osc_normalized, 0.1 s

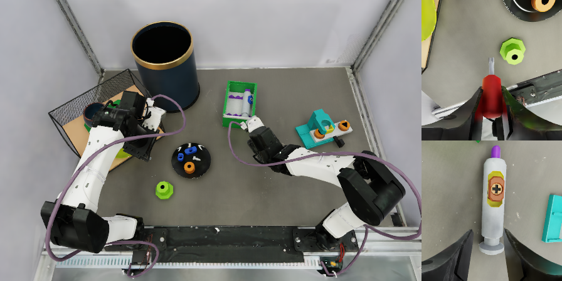R 315 -147 56, 72 1 -69, 40 -82 41, 40. L 222 265 188, 25 -10 -96, -41 -91 -1, 22. Camera -157 31 965, 48 3 -87, 1 -100 -3

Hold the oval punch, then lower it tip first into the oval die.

[0.001, -0.004, 0.001, 0.001, -0.007, -0.001, 0.07, 0.000, 0.000, 0.000, 0.000, 0.000, 0.000, 1.00]
